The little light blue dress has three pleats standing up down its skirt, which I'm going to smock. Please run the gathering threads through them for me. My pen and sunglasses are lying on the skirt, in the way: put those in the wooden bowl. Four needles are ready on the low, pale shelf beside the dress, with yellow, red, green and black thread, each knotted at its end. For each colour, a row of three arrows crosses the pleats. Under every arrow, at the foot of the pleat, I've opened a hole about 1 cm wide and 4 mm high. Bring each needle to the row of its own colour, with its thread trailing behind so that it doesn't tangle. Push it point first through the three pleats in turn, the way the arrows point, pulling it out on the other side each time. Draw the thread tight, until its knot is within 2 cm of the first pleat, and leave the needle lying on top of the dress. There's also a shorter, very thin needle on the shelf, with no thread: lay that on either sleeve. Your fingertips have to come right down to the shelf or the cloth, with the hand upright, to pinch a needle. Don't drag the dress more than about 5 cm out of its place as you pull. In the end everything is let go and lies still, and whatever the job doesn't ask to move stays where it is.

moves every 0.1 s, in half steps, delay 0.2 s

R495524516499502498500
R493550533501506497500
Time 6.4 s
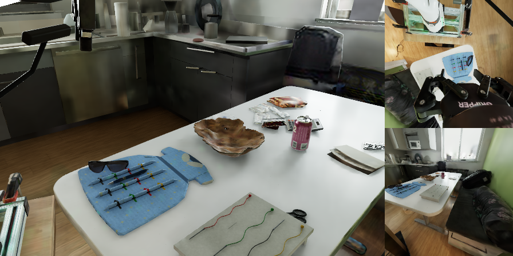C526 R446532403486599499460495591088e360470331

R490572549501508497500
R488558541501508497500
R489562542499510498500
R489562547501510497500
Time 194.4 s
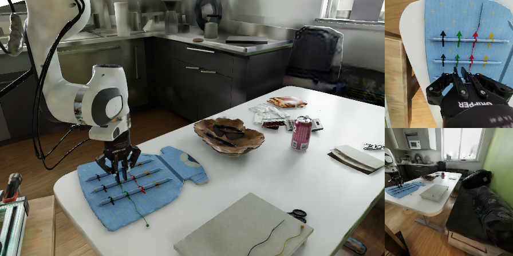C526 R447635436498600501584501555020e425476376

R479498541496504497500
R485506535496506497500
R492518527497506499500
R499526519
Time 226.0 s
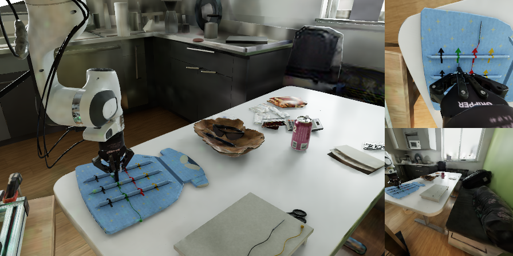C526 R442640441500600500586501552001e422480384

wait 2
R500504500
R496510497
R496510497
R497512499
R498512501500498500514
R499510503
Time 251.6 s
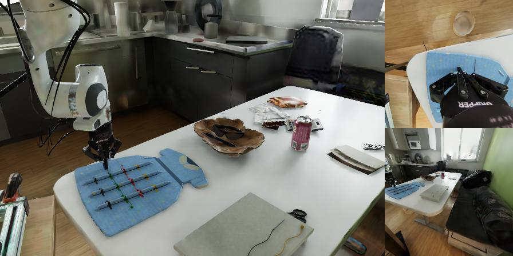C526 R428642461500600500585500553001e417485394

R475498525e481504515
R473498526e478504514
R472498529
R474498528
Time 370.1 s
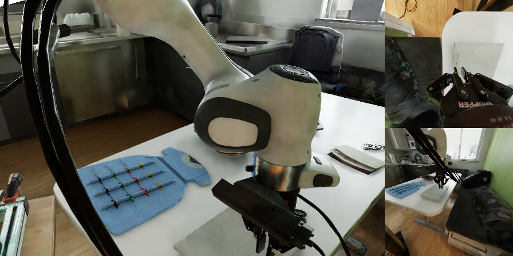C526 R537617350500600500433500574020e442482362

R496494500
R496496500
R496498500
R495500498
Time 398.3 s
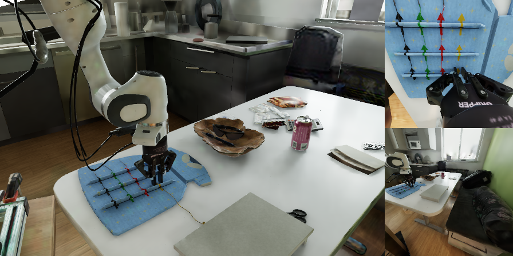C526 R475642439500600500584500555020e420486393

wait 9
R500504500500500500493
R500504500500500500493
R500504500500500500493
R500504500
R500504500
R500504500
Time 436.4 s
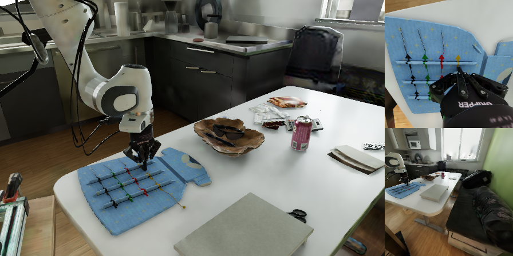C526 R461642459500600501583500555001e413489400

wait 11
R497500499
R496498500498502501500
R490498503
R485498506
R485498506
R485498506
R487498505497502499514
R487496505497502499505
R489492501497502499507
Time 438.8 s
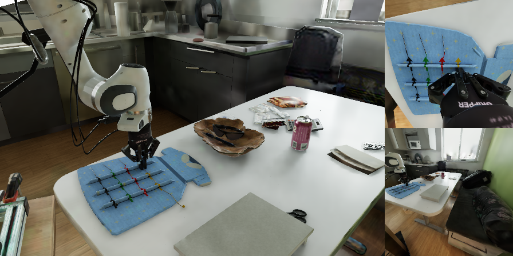C526 R460642460500600501583500555011e413489400

R517470461
R518470458
R512468464
R510472465
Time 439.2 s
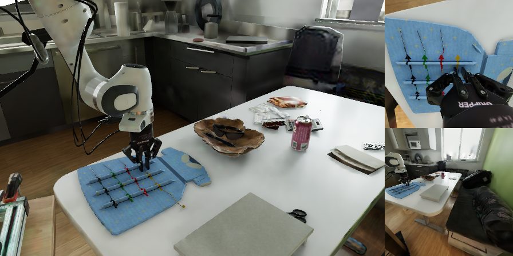C526 R462642458500600500584500554021e413489400

R509474466
R509476466
R508482468
R505488472
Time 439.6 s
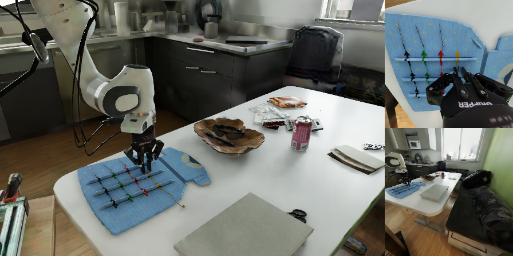C526 R463642456500600500585500553021e414489400

R503490476
R501490477
R501490477
R501490477
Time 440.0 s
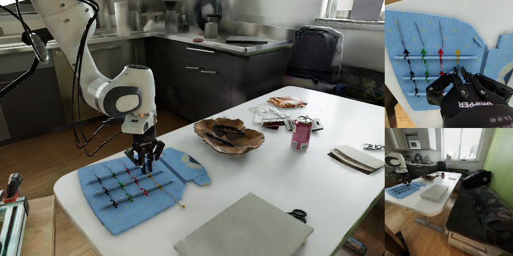C526 R464642455500600499584501554021e414489399

R501490477
R500490479
R499490485
R497490490
R498490496
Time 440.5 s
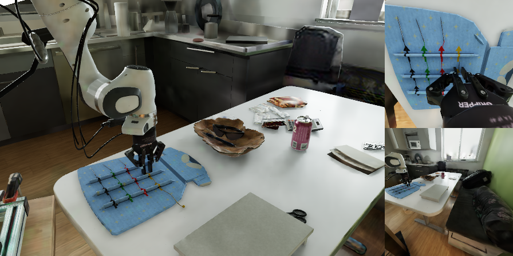C526 R465642453500600500584500554021e415488398

R498490501
R498490505
R499490507
R501494506
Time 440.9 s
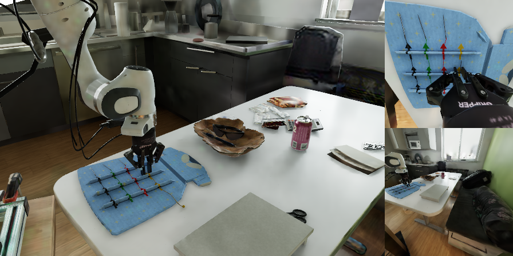C526 R464641452499600499584501554021e415487398

R502496504
hold
hold
hold
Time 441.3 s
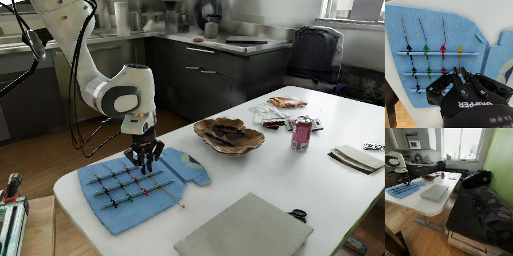C526 R464640453500600500584500555021e415487397

R503504501
R504508503
R504510503
R504512503
R504514503
R504516503
R505516504
R505516504
R505516504
R505516504
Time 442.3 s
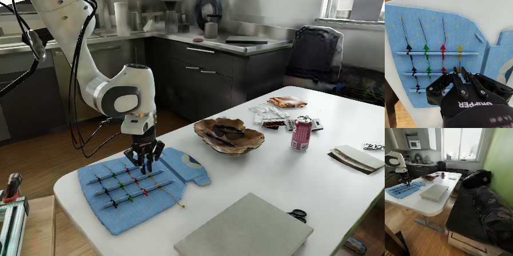C526 R464640452499600500584500555021e415487397

R505516504
R505516504
R506512506
R505506509
R504504507
R502504504
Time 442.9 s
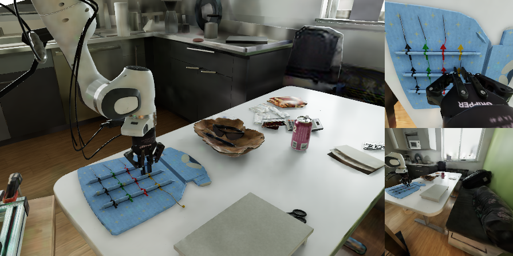C526 R464642452499600500584500555020e415488398

R501504502
R500504500
R500506500
R500508500
R500506500
R500506500
R500506500
R500506500
R500506500
R499506498
R499506498
R499506498
R499506498
R499506498
R499506498
R499506498
R499506498
R499506498
R499506498
R499506498
R499506498
R499506498498500501493
R499506498498500501493
R499508498498500501495
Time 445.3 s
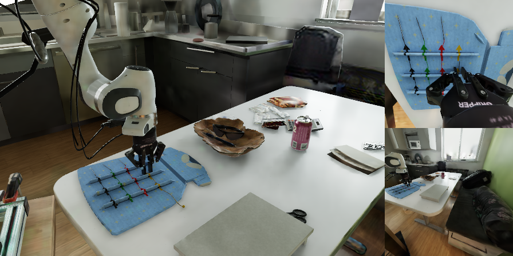C526 R465642453500600501584500555020e415488398

R498502496
R498502496
R498502496
R498502496
R498502496
R498502496
R498502496
R498502496498500501494
R498502496498500501494
R498502496497500499495
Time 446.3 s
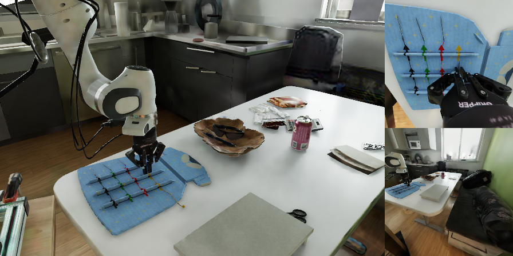C526 R465642453500600501584500555013e415488398

R498502496
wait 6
R498502496497500499493
R498502496497500499493
R498502496497500499494
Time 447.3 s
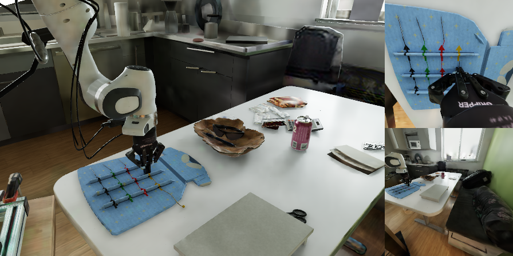C526 R465642453499600500584500555007e415488398

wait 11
R498498496
R496494497
R493494499
R489494501
R484496509
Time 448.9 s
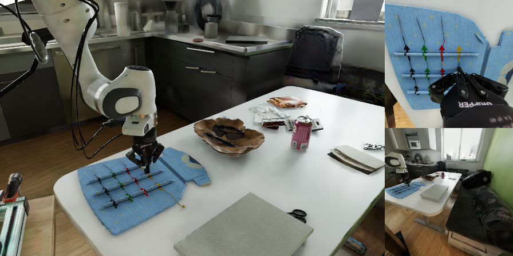C526 R465642453499600500584500555001e415488398

R482496512
R480496518
R479496520
R484496516
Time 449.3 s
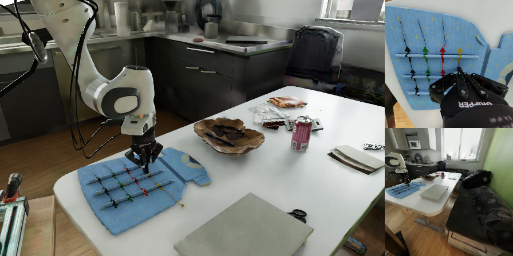C526 R463642454500600500583500555001e414488399

R487496514
R489496513
R489496513
R488496516
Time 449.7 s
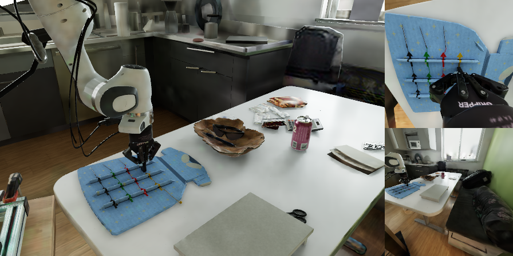C526 R461642457500600500583500556001e413489399

R486496517
R487496514
R491496509
R494496506
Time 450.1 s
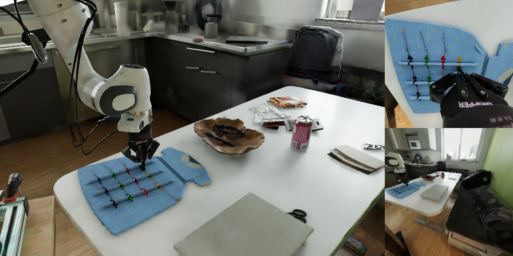C526 R460642459499600500583500555001e413489400

R496496502
R496496500
R497496499
R497496499
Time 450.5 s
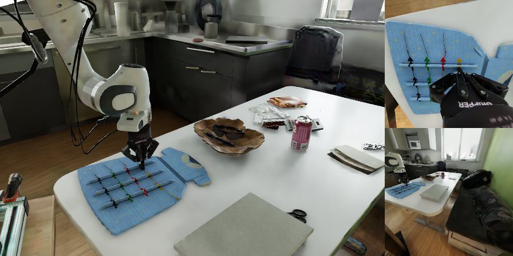C526 R459642460499600500583500555001e412489400

R497496499
R497496499
R497496499
R497496499
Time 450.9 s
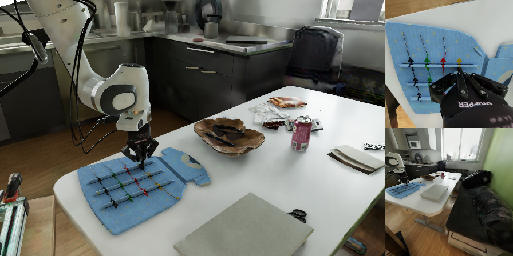C526 R459642460500600499584500555001e412489401

R497496499
R498496501
hold
hold
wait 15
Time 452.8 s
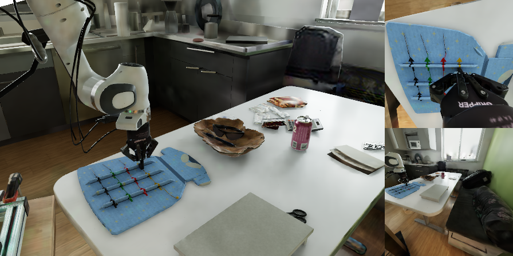C526 R459641460500600499584501555001e412489401

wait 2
R501500497500500500514
R499500498
R502494495500500500507
R502492492
R503478489500500500505
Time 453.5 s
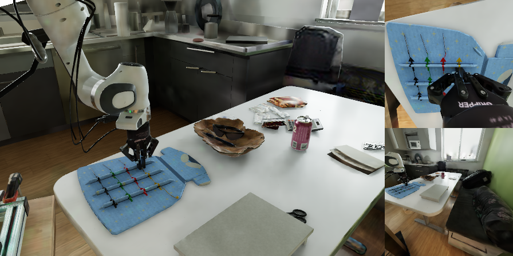C526 R459641460500600499584501555014e412489400

R504464486500500500511
R500456491500500500508
R495454496
R478468519
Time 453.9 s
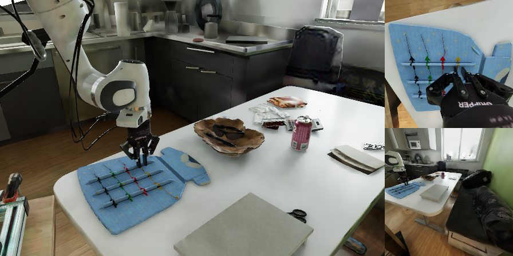C526 R460638460500600500584500555020e411487399

R466482534
R464496538
R470510537
R480518534
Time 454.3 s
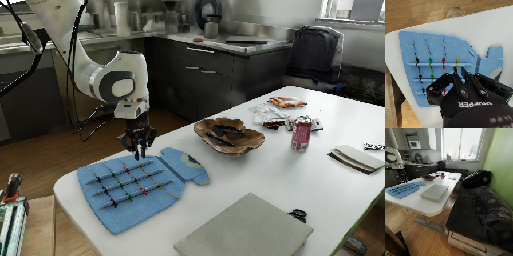C526 R457633463499600500584500554020e410484396

R493530524
R502538517
R505540513
R507542510
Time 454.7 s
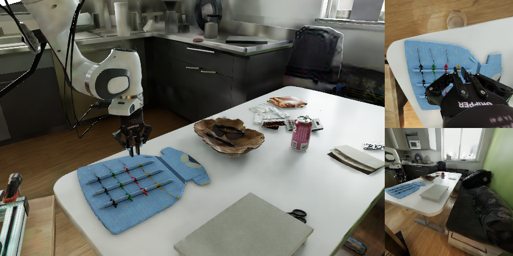C526 R453632467499600500584501554020e408485397

R507540510
R507538510
R509538509
R512538509
